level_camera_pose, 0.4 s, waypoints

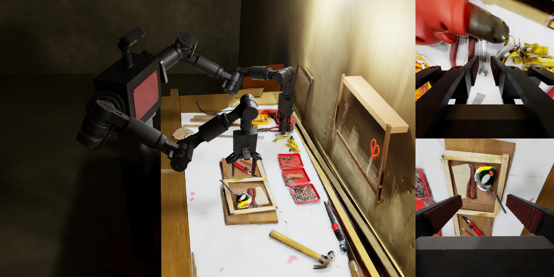R 153 1109 1350, 0 100 0, -98 0 -19, 85. L 420 1239 1889, 0 100 0, 37 0 -93, 24. Camera 1265, 0 56 83, 100 0 0
R538777588500600500402500481085 L605810722500600500537500407024

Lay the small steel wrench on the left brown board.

R538777588500600500402500481086 L605812723500600500537500407025
